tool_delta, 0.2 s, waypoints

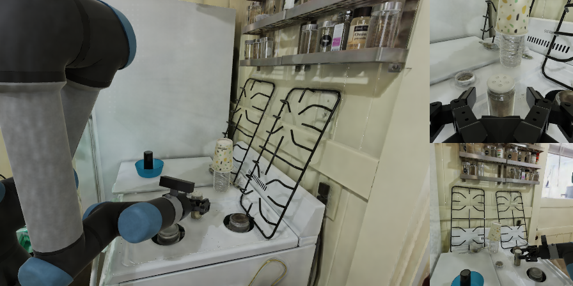R -46 400 635, 34 33 88, 93 0 -36, 70. Camera 478, 1 31 95, 100 -5 0

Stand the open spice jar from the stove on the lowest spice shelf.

R484501520499499499500
